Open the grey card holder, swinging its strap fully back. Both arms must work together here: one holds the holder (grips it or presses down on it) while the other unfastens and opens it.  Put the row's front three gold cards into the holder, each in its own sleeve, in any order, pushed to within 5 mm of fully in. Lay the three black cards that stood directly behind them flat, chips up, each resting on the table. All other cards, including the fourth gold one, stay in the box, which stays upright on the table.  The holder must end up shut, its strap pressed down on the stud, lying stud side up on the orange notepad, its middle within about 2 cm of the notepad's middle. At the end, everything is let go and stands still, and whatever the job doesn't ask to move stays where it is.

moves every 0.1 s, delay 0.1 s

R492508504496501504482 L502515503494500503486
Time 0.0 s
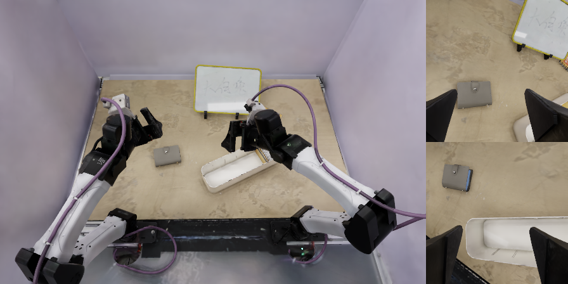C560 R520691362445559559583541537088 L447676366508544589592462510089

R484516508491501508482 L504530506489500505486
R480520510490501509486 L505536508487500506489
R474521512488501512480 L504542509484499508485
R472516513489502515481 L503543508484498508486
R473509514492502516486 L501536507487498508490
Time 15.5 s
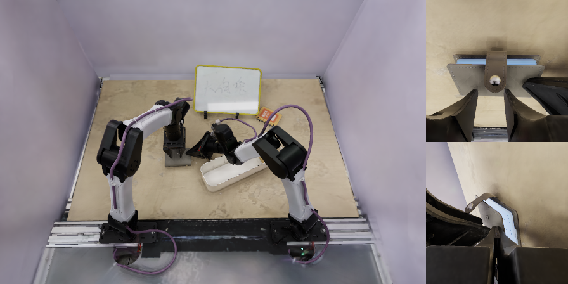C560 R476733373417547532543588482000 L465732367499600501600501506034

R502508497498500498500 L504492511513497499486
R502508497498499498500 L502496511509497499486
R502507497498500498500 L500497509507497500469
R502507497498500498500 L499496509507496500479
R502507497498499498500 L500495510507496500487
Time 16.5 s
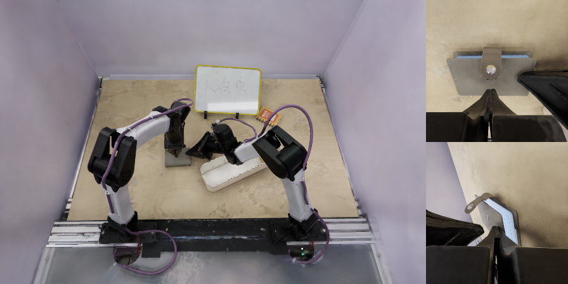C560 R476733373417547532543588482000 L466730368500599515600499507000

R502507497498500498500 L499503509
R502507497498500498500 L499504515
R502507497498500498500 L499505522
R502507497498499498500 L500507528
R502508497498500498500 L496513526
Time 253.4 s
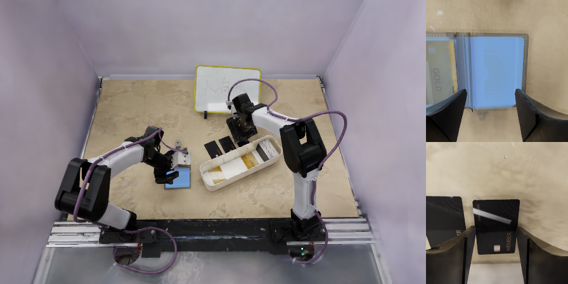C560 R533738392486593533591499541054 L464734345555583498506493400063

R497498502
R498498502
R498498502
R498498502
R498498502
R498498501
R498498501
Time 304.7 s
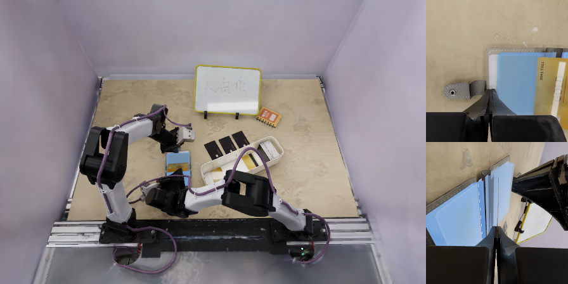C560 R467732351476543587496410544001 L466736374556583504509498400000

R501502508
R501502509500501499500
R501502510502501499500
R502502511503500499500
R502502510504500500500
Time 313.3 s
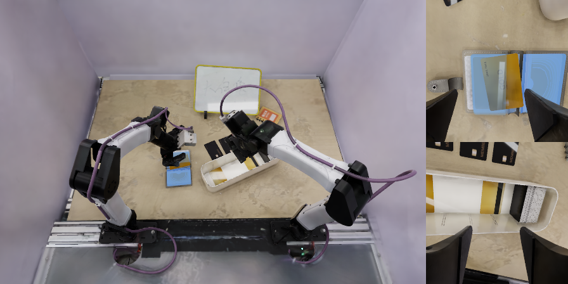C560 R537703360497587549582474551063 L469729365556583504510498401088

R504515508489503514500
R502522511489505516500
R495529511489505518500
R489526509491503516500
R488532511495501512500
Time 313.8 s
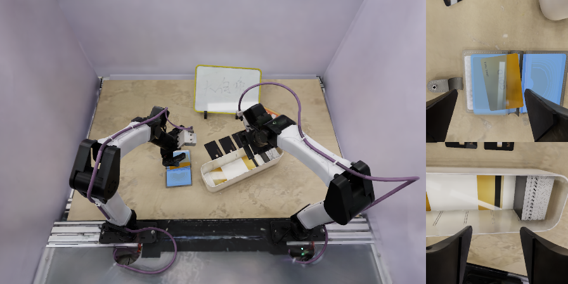C560 R546711361492593535591493542063 L469729365556583504510498401088

R482534511499498509500
R480531510501496507500
R482530512501497506500
R482525515503497507500
R483523515503497507500
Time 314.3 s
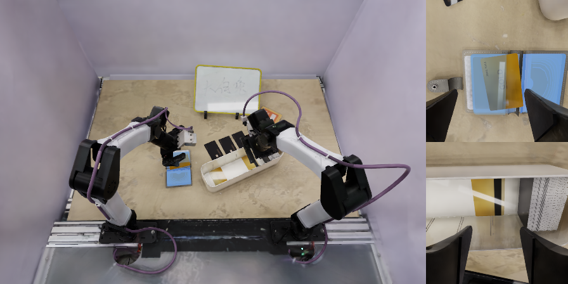C560 R546721361491594532591495541063 L469728365556583504510498401088

R484522513503497506500
R484514513503497506500
R485512513503497506500
R485511512502497506500
R486513511502497505500
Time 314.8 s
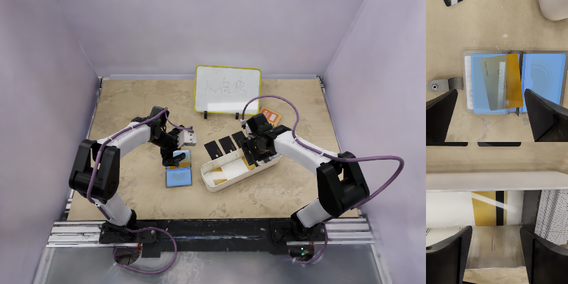C560 R546726362490594533591496541063 L469728365556583505510499401088

R487515510501497505500
R487515510501497505500
R487514510501497505500
R486510510501496505500
R486507510502496505500
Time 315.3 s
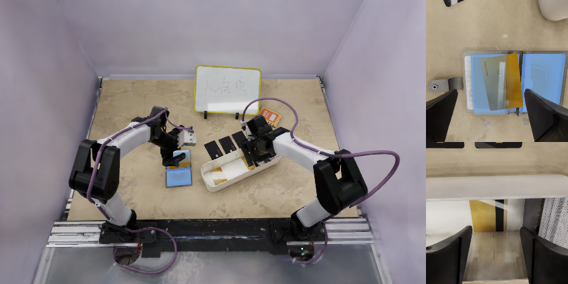C560 R546730362489594533592496540063 L469728365556583504510498401088

R486505509502496505500
R487505509501496504500
R487505508501497504500
R487504508501497504500
R488503508501497504500
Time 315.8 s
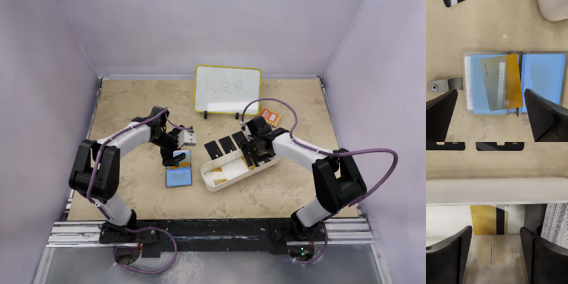C560 R545732362488594533591497541063 L469728365556583504510498401088

R490500507501497503500
R493498505502498503500
R495497504
R497496504
R499497502
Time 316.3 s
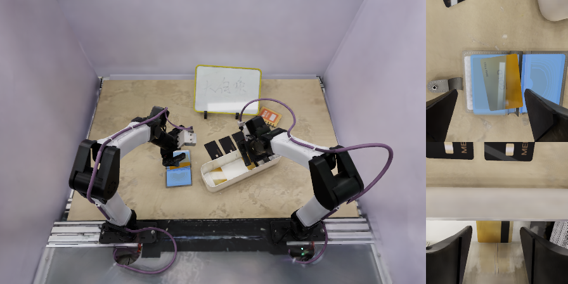C560 R543733364484593533590500543063 L469728365556583504510498401088

R500497501
R500497501
R500497501
R500497501
R500497501
R501498501
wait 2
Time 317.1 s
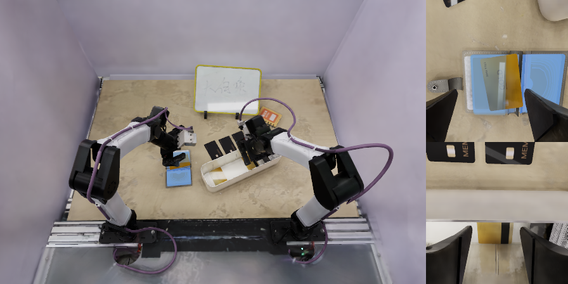C560 R542732364484593533590500543063 L469728365556583504510498401088

hold
R500502499 L501506499
R499505499500500499500 L502511498
R499507498 L502514498
R499510499 L503513501
R499513499 L504511504
R500514498 L503509506
R501517496 L503511506
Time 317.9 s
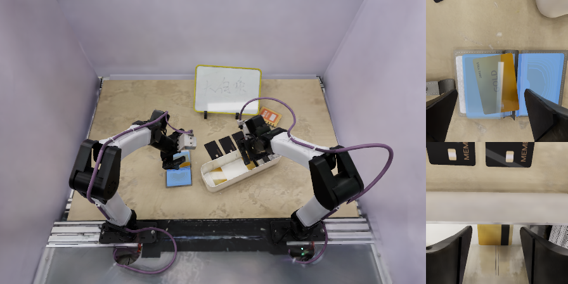C560 R542732366483592535590500543063 L469732363556583504510498400088

R502520494498501498500 L502513505
R503522492497501497500 L502513504
R504524491496500497500 L502511503
R504521491497500497500 L502509503
R504519491497500497500 L502508503
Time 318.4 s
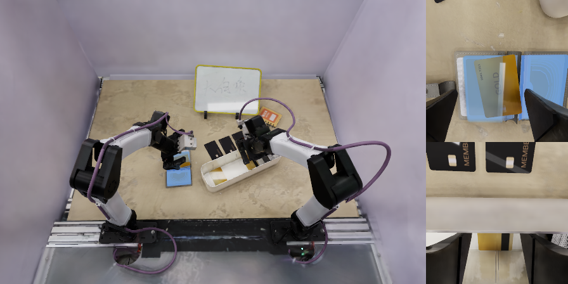C560 R541734366483592536590500543063 L469733364557582505510499400088

R504517491497501497500 L501508503
R503516491497501497500 L501508502
R503516491497500497500 L501507502
R504516491497500497500 L501504501
R504514492497501497500
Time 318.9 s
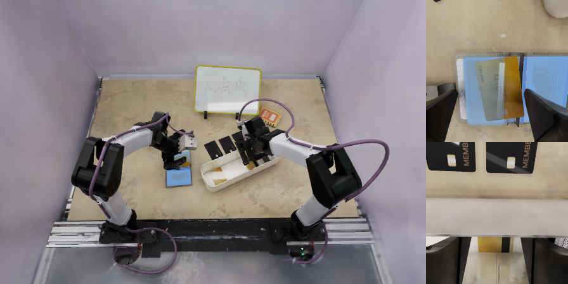C560 R541736365483592535590500544063 L469735364556582504510498401088

R503509495
R501502499
R501502499
R501502499
R501502499499501500500 L499500502
R501502499 L499500505
R501502499499501500493 L499500507500500500490
R501502499499501500493 L499499508500500500490
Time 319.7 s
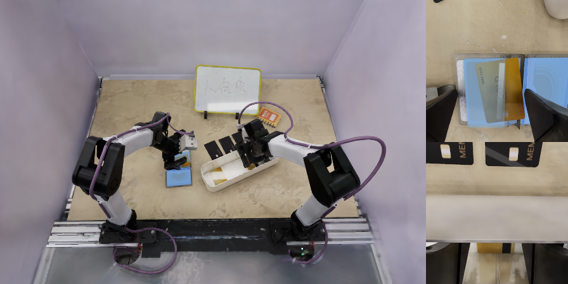C560 R542737364484593534590499543063 L469735364556582504510498401087

R501502499499500500491 L500497509501500500481
R502502499499500500495 L501494509502500500488
R502502499 L500494508502500500492
R502502499 L500494507
R502502499 L500494507
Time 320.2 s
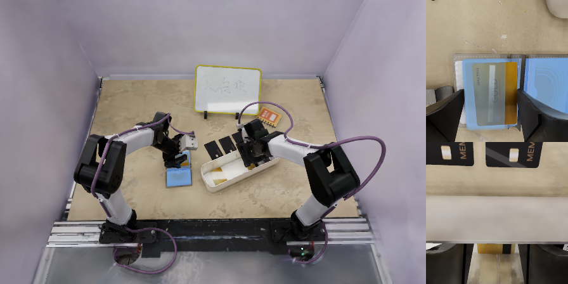C560 R542737364484593534590500543054 L469736365556583503510497401067

R502502499 L500495506
R501502498499500500495 L499497503501500500490
R501502498499500500495 L498500500500500500490
R500502498499500500494 L498501498499500501485
R501502498499500500505 L498500500500500500492
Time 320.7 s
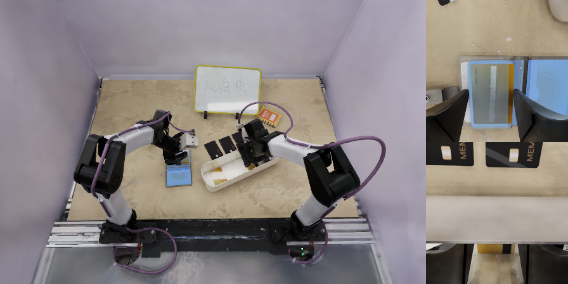C560 R542737364484593534590500543053 L470735366556582504510498401057

R500502498 L499500500500500500494
R500502498 L499500500500500500495
R500502498 L499500500500500500495
R500502498 L499500500500500500495
R500501498
R500501498
R500501498
R501501498
R501501498
R500502498
R500501498
R500502498
R501502498
R500501498
R500501498
R500501498
R500502498
R501498499 L500498500500500500505
R501494499 L500495500
R500487499 L500491500500500500514
R499481499 L500488500500500500507
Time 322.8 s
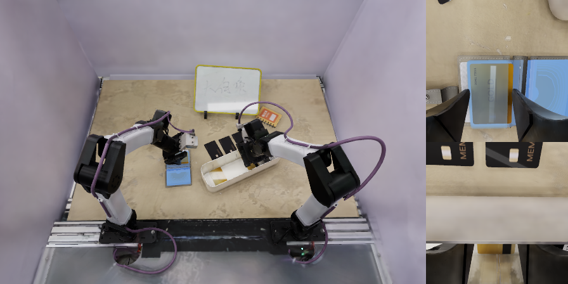C560 R542737364484593534590500543053 L470735366556583504510497401056

R499471498 L500482501501500500508
R498461500 L501477502
R498453501 L498476488
R499447503 L495475474
R499453503503500501500 L495480472
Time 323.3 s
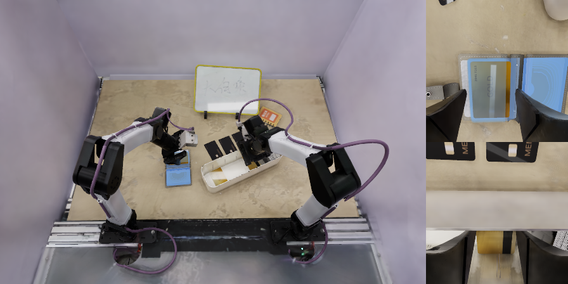C560 R542732364486594531590500543053 L469731365556583503510497401064

R502457505503500502500 L494492462
R504460505503500502500 L495502458
R505465506503500502500 L496508462
R509465511505499502500 L497511465
R514467514505499502500 L499514470
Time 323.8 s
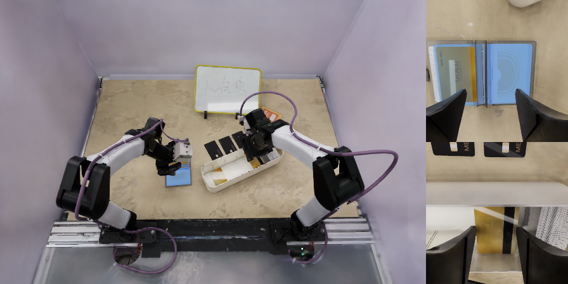C560 R544725364487595529591499542053 L466728352556583503509497400064

R513470513505499503500 L499516474
R516473515505498503500 L501515485
R517476515506497503500 L503511500503498500500
R513477514506497503500 L503509504504498500500
R513479514506497503500 L503510502
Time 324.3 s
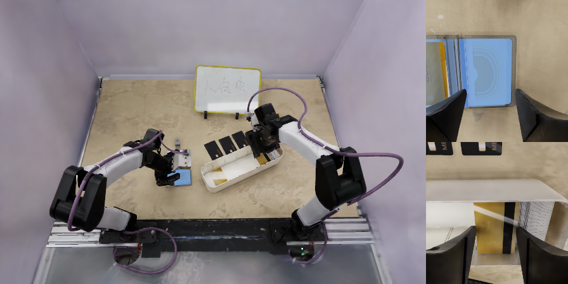C560 R551723367488595529591499541053 L465733344557582502509497400064

R510481513506497503500 L502511500
R508483512506497503500 L502511500
R507485512506497503500 L501509499
R504488511506497503500 L501508499
R503490510505497503500 L501506498
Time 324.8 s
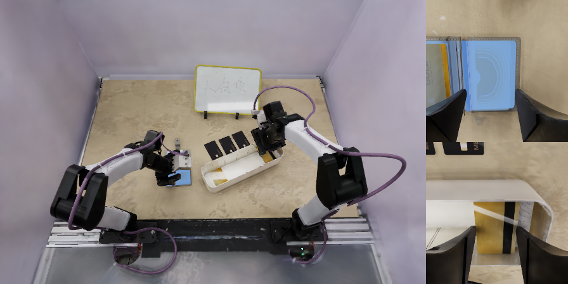C560 R556723370487595529591499541053 L466734345557582504509499400064

R501492509505498503500 L501506498
R499495507505498502500 L500506497
R498496506504498502500 L500506497
R498496505504498502500 L500505497
R498495505504498502500 L500503499
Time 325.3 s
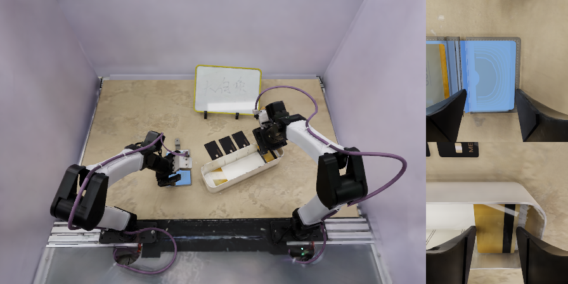C560 R557724371487594531591499542053 L466736344556582504510499400064

R498496504504498502500
R498496504504498502500
R498496504504499502500
R498496504503499502500
R498496504503499502500
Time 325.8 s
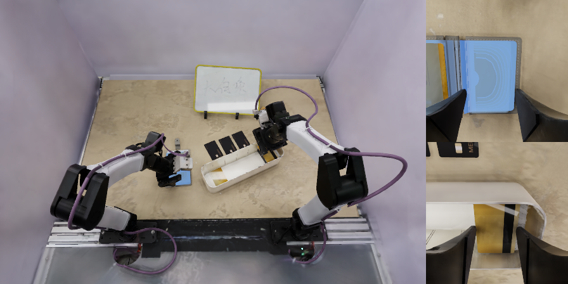C560 R557724371486594531591499542053 L466736344556583505511499401064

R498495505503499502500
R498496504503499502500
R498496504503499502500
R498496504503499502500
R498496503503499502514
R499496502503499502500
R499496502503499502509
R499496501503499502500
R499496501502499502500
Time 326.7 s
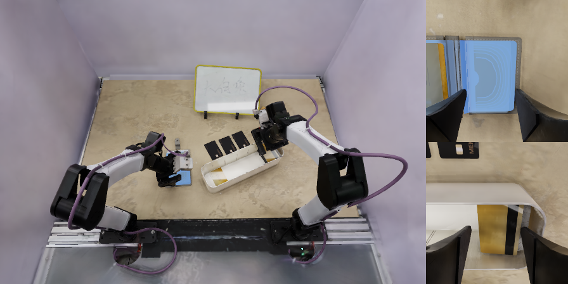C560 R557724371486594532591499542065 L466736344556583505511499401064

R499496501
R499496501
R499496501
R499494501
R499492501
R498490500
R498487500
R498487500
R498487500
R498487500
R498487500
R498488500
R498488502
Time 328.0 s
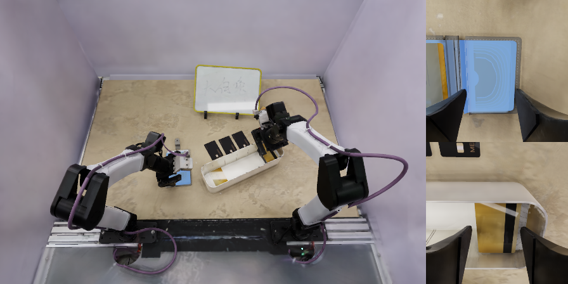C560 R557724370486594530591500542064 L466736344556583505511499401064

R498488505504499501500
R498490507504499501500
R499494506503499500500
R499499503
R500501501
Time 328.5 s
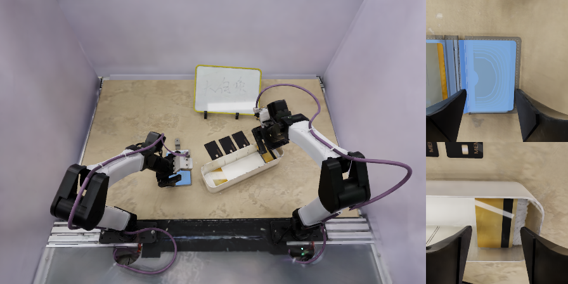C560 R556720371484593533590500543064 L466736344556583505511499401064

R500502501
R500502501
R500502501
R500502501
hold
R500502501
hold
hold
R501502501
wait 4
R500502499
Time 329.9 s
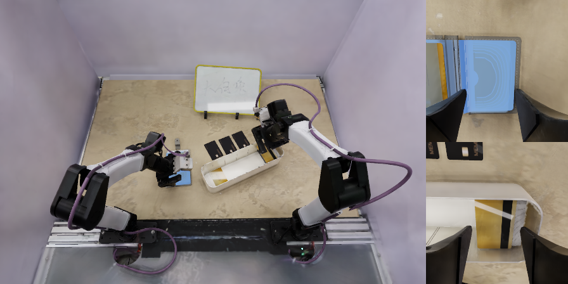C560 R556720371484593534590500543064 L466736344556583505511499401064

R500502499
R501504489496502494500
R503505480494503489500
R504504479494503489500
R503505481492504485500
R505506486490505481500
R503505490494506477493
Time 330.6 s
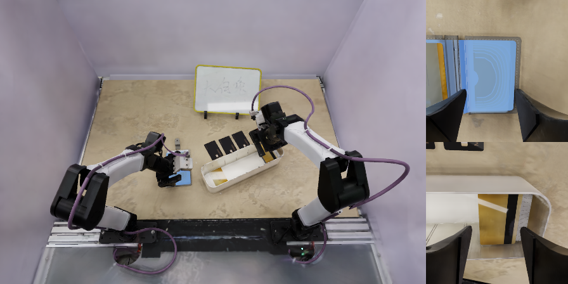C560 R556722368495596529590491544064 L466736344556583505511499401064

R501502492499505475493
R503498491505505473488
R505497493508505472493
R507497496511506471487
R507498498512506471491
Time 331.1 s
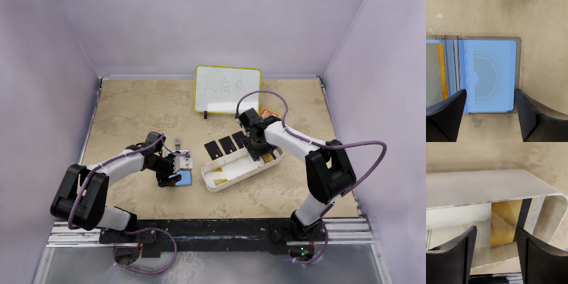C560 R553725365519593531584469544051 L466736344556583505511499401064

R509495499510506478493
R510494500511506478492
R511493501511505478493
R511494501509504482490
R511495500507503487495
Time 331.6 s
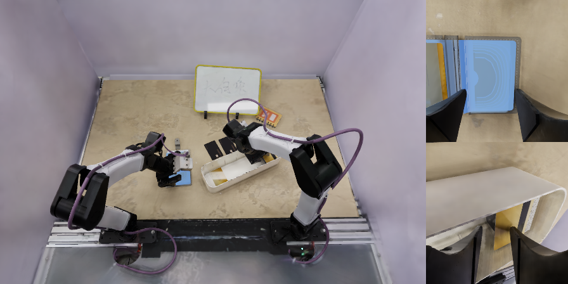C560 R553727365543580541572442538036 L466736344556583505511499401064

R511494500505503493492
R511494500503503495495
R510495500503503496490
R509496499502503496493
R508497498502502496495
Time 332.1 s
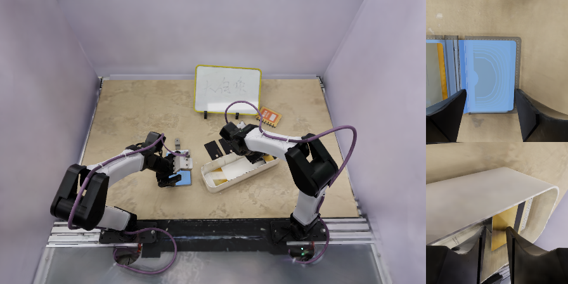C560 R554726366547577543570438536023 L466736344556583505511499401064

R506498497501502497500
R506498497501502497500
R506498497501502497500
R506498497500502497500
R506498497
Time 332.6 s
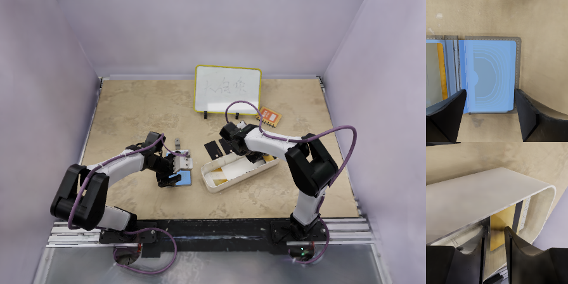C560 R554726366547577543571438534022 L466736344556583505511499401064

R505499497
R504499497
R502500498
hold
hold
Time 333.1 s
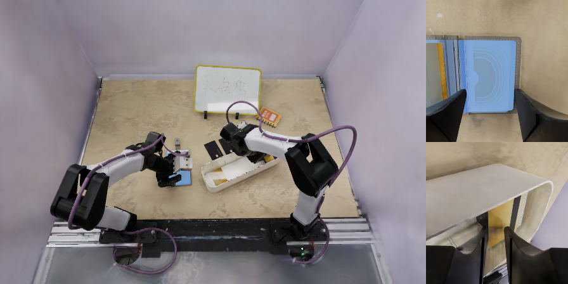C560 R556725366549576543569436533022 L466736344556583505511499401064

hold
hold
R500501500500499500495
R499502500500499501495
R499501500500499501492
R497500500501499501495
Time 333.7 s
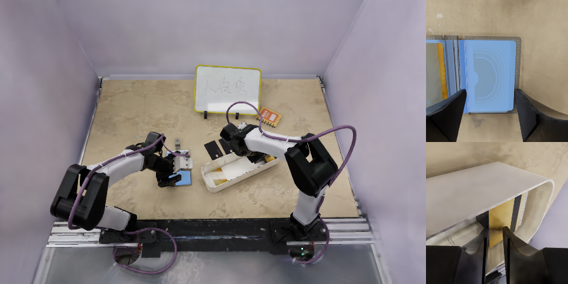C560 R556726365550576542569436534018 L466736344556583505511499401064

R496499501501499501493
R496498501501500501494
R496496501500500502494
R495495500500500502495
R495492500499500504490
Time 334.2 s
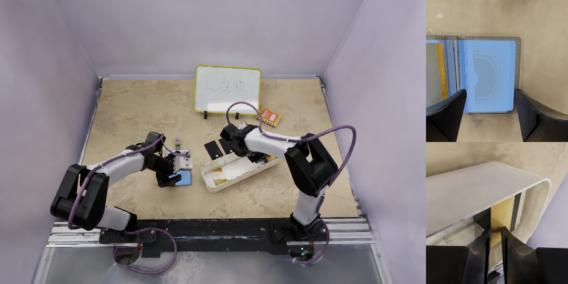C560 R557725365551574543568434533014 L466736344556583505511499401064

R495489500499500505490
R495486501498500507495
R494484501498500509500
R495483502497500511492
R498481504497500512492
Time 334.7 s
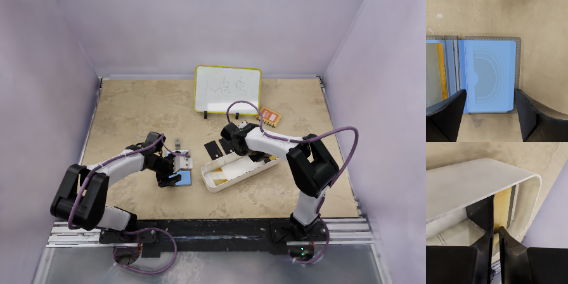C560 R558722365553574543566433534007 L466736344556583505511499401064

R500481505497500513494
R500485505497499514500
R495482502497499512500
R491478501498498510500
R487460499498498509500
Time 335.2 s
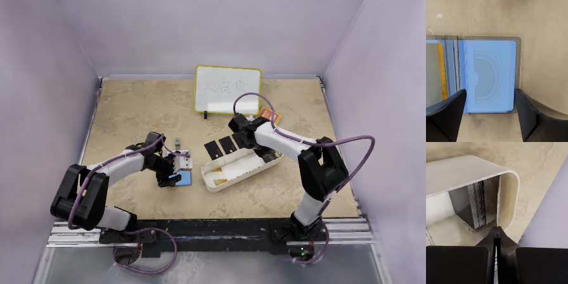C560 R561717367549577540570438534001 L466736344556583505511499401064

R488443499499498508500
R490449498500498507500
R495464496500499506500
R499483491498499504500
R498492492497499503500
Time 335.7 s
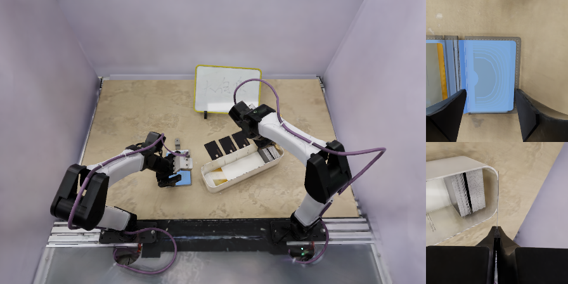C560 R560704368546579540573440534001 L466736344556583505511499401064

R495493496499499504500
R494493498500499505500
R494493500501499505500
R494493501502499504500
R496494501502499503500
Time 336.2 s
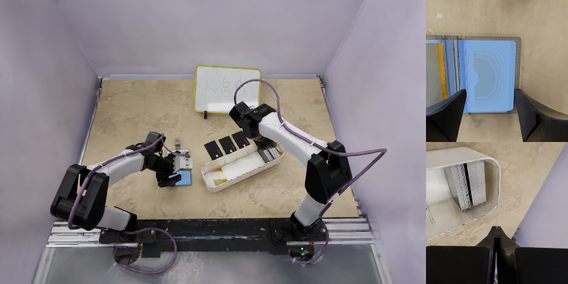C560 R559704367545581538573442536000 L466736344556583505511499401064

R497496501
hold
hold
hold
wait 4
L500500500500500500490
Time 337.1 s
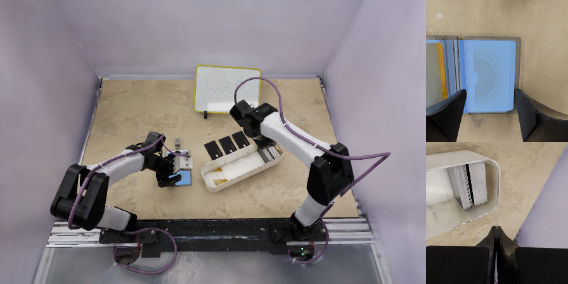C560 R558702367543581540575444535000 L466736344556583505511499401064

L500500500500500500490
L500500500500500500492
hold
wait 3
L500500500500500500493
L500500500500500500493
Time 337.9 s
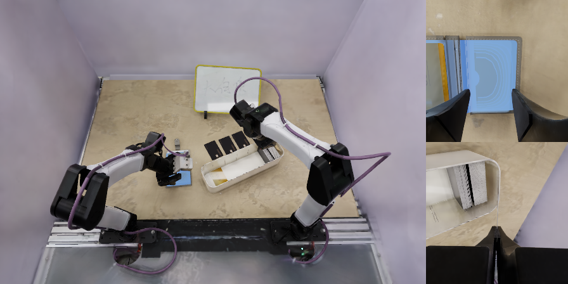C560 R558702367543581540575444535001 L466736344556583505511499401053

L500500500499500500494
hold
hold
hold
R492497489502496498500 L500500500500500500492
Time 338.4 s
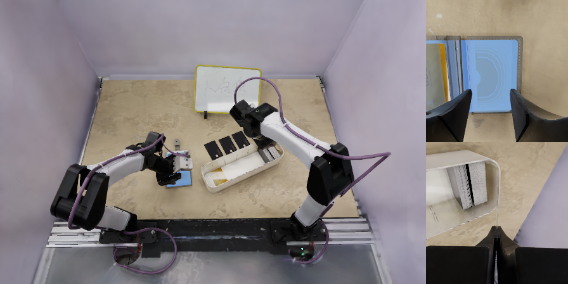C560 R558702367543581540575444535001 L466736344556583505511499401050

R483492478504491497500 L500500500500500500492
R477489469505488496500 L500500501500500500494
R475489465506488496500
R477489467508490496500 L500500502
R476491470508491495500 L500501503
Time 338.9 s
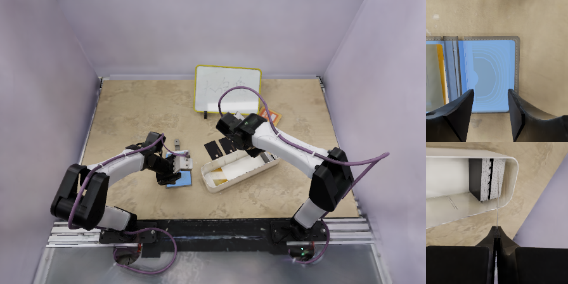C560 R546700358536578551566440546001 L466736343556582503510497401044

R487495478507495495500 L500500503
R487497481507496495500 L500499504497500500500
R483499483507495495500 L500498504494500500500
R474500480508492494500 L500496504490500499500
R479500485506494495500 L500497503493500499500
